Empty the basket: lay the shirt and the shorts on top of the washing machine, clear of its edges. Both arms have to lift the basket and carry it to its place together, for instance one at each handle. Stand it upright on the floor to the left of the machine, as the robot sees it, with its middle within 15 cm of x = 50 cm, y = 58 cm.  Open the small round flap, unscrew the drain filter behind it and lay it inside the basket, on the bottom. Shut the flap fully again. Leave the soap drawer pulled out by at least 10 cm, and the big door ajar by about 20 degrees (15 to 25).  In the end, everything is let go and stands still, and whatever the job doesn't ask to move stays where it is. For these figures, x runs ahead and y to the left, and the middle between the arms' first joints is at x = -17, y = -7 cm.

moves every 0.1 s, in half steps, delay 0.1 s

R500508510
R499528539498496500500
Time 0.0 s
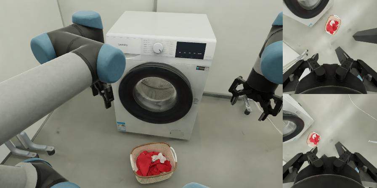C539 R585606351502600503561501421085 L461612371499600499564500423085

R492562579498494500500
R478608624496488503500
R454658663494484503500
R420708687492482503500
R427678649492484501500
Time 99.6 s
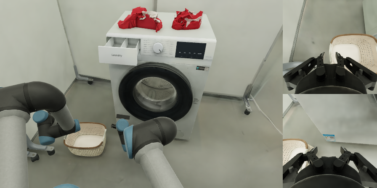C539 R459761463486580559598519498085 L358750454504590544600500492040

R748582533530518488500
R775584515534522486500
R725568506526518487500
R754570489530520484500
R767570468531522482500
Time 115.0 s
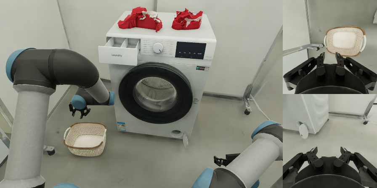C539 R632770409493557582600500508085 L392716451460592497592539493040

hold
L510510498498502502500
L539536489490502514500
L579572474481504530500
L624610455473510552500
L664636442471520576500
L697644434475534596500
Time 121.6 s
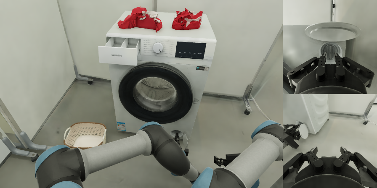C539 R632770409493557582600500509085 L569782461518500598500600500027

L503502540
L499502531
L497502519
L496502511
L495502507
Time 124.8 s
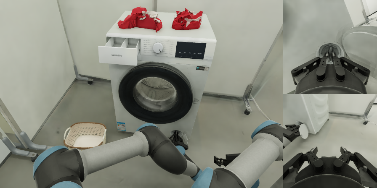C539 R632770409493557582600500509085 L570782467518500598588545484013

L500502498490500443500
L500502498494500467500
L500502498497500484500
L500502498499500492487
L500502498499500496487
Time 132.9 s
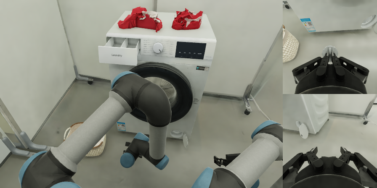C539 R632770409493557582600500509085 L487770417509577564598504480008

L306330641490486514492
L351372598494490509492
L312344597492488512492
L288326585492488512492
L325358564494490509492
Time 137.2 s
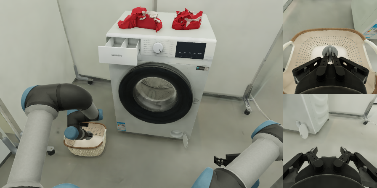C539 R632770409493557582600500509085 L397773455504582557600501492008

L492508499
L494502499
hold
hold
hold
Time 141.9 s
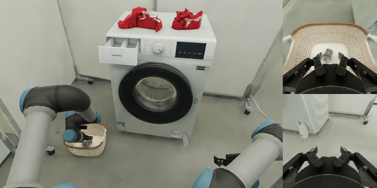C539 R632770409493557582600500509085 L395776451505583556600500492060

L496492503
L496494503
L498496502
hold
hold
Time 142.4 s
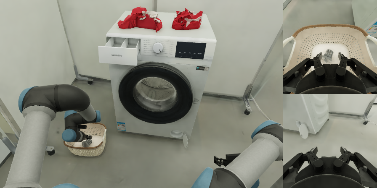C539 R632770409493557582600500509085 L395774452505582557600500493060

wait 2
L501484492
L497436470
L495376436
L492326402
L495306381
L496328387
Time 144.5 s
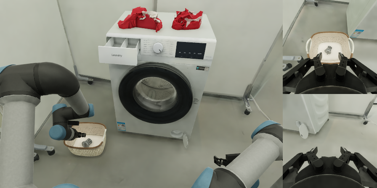C539 R632771409493557582600500508085 L394744433505582557600500493060

R383558582499506494500
R337568600505510495500
R300570609511514496500
R276562601520516498500
R270548586525516504500
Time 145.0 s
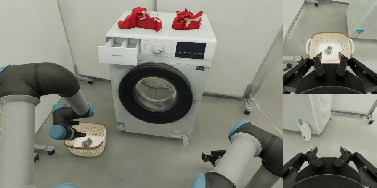C539 R614779422498557582600497505085 L394744434504582557600500493060

R288534563527516505500
R331520541524512508500
R384512523517508505500
R431506510511504504500
R464502504505502503500
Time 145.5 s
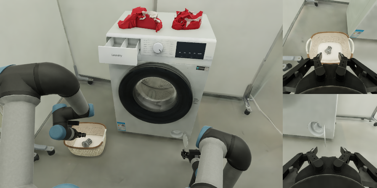C539 R585784431503547588600499497085 L394744433505582557600500493060

R482502501
R492500499
R496500499
hold
hold
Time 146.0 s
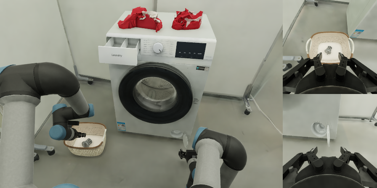C539 R582784431503546589600500497085 L394744433505582557600500493060

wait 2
R494502509
R487502519
R481502528
R476500535
R473500539
R473500541
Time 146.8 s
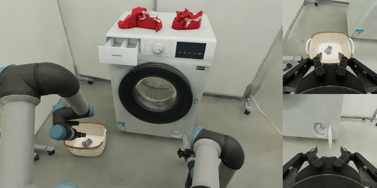C539 R580784433503546589600500497085 L394744433505582557600500493060

R475498541
R470496534
R464496527
R459496522
R457496518
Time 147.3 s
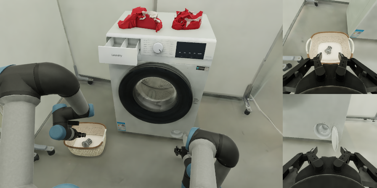C539 R575785438503546589600500497085 L394744433505582557600500493060

R456494514
R454496514
R453496512
R459496511
R460496515
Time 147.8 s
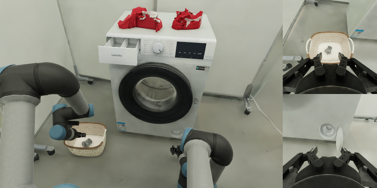C539 R568785440503546589600500497085 L394744433505582557600500493060

R461496519
R460496524
R458496526
R456496528
R456496528
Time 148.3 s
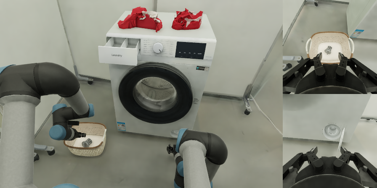C539 R562785442503546589600500497085 L394744433505582557600500493060

R457496530
R464496527
R467496530
R470496534
R473498539
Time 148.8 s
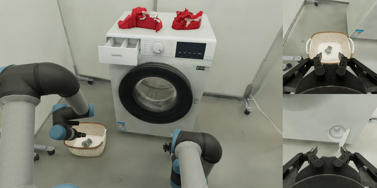C539 R556785445503546589600500497085 L394744433505582557600500493060

R473498541
R473498543
R473500543
R471500544
R476500537
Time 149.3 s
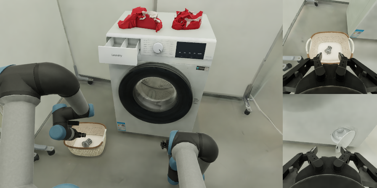C539 R552784451503546589600500497085 L394744433505582557600500493060

R481500540
R485500541
R488500545
R490500548
R491500550
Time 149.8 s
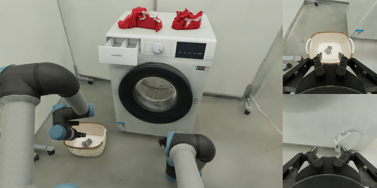C539 R549784457503546589600500497085 L394744433505582557600500493060

R491500550
R493500542
R497500539
R499500537
R501500528
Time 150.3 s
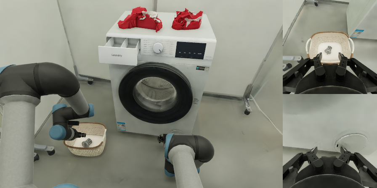C539 R548784463503546589600500497085 L394744433505582557600500493060

R502500520
R500500512
R499500508
R499498506
R499498504
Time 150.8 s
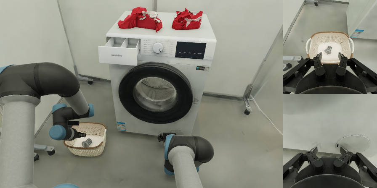C539 R548785466503546589600500496085 L394744433505582557600500493060

R499498504
R499498504
R499492494
R497484482
R495478472
R496472466
R496470464
R496468464
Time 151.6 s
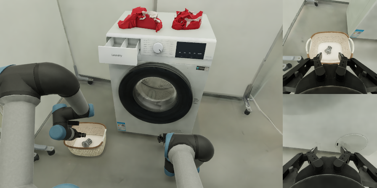C539 R548784463503546589600500497085 L394744433505582557600500493060

R495468462
R497472470
R498478480
R498482490
R500486498
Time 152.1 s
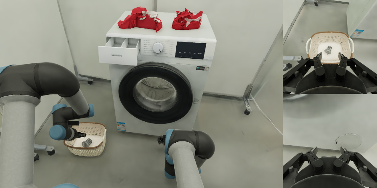C539 R547780458503546589600500497085 L394744433505582557600500493060

R500490502
R501490504
R501492504
R501492504
R501494504
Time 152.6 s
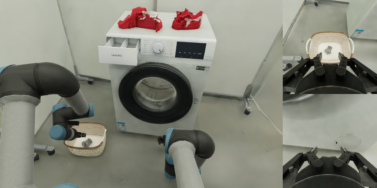C539 R547779457503546589600500497085 L394744433505582557600500493060

R500496502
hold
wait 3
R508498497
R530484486500494500500
R558462471502488500500
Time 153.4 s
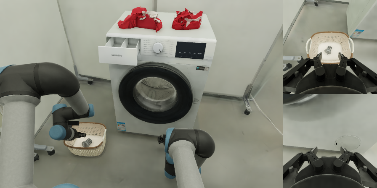C539 R547779458503546589600500497085 L394744433505582557600500493060

R589434451502480500500
R611402427504474499500
R621374405508468499500
R618354387510466498500
R605344382514468498500
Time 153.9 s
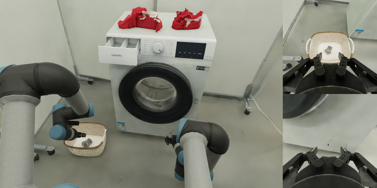C539 R560768450494545589600500507085 L394744433505582557600500493060

R583352387514472498500
R559380408512478498500
R537416436508486499500
R522450462506492499500
R511474480
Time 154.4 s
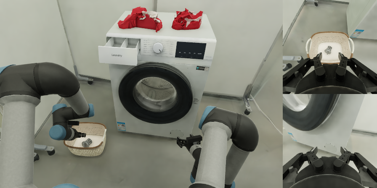C539 R572749435482539590598498520085 L394744433505582557600500493060

R506488491
R503494495
hold
hold
hold
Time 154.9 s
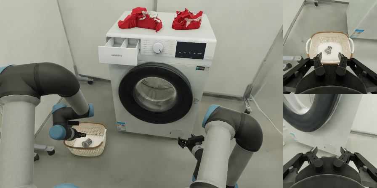C539 R573746433481538590598498522085 L394744433505582557600500493060

hold
R501486508500498500500
R507442527500494502500
R513380550500486502500
R518312566501480504500
R517252570503474504500
R512292553503478504500
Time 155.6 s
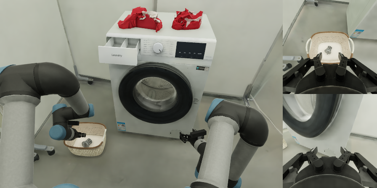C539 R574737437478538590597498525085 L394744433505582557600500493060

R505270540503476504500
R500268524503476504500
R494274511505478503500
R492310503503482504500
R493368497503486504500
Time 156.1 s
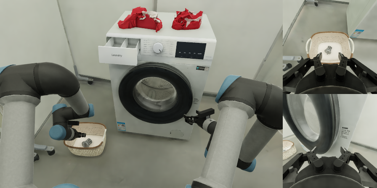C539 R575699444465536587592499538085 L394744433505582557600500493060

R495420497500492502500
R495460497
R498482498
R498494500
hold
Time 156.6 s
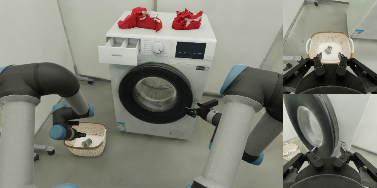C539 R575686444460534585591500542085 L394744433505582557600500493060

hold
hold
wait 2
R494504511
R489508520
R485510531
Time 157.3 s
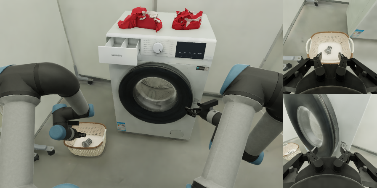C539 R574685444460535585591500542085 L394744433505582557600500493060

R482514536
R481516540
R484516533
R479516532
R477518533
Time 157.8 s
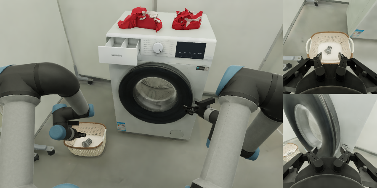C539 R572687449460535585591500542085 L394744433505582557600500493060

R477518529
R482514522
R488512514
R488510502
R486508492
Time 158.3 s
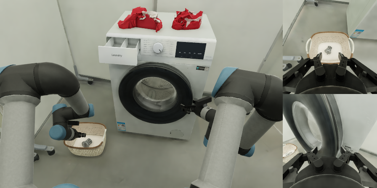C539 R569688453460535585591500542085 L394744433505582557600500493060

R488506490
R490506492
R491506481
R489504474
R487504464
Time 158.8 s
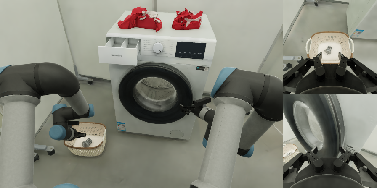C539 R568689452460535585591500542085 L394744433505582557600500493060

R488502457
R488500453
R487500452
R489500459
R489500459
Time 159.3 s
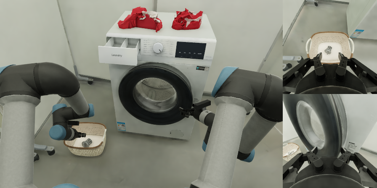C539 R566689446461535585591500542085 L394744433505582557600500493060

R486500458
R486500456
R486500454
R483498452
R483498452
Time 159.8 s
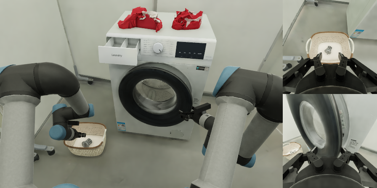C539 R564689440461535585591500542085 L394744433505582557600500493060

R487498460
R485498460
R485498460
R482498457
R482498455
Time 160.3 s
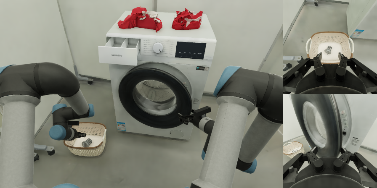C539 R562689433461535585591500542085 L394744433505582557600500493060

R479498453
R479498453
R483498460
R481498461
R481500461
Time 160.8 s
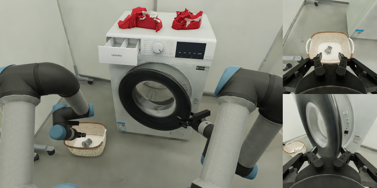C539 R560689427461535585591500542085 L394744433505582557600500493060

R478500459
R478502455
R475502454
R475502454
R479502461
